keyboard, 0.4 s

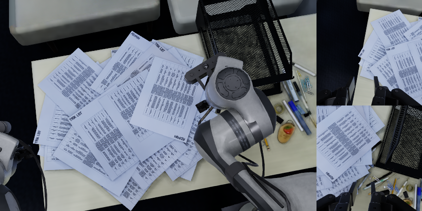R 173 994 308, 7 97 23, 86 -17 48, 28. L -380 924 135, -9 93 36, 94 -5 35, 38. Camera 1261, 0 96 28, 100 0 0

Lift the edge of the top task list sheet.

R> a23 f24 s7 q1 l5 x1 L> d7 f38 w23 k4 q3 l2 x38
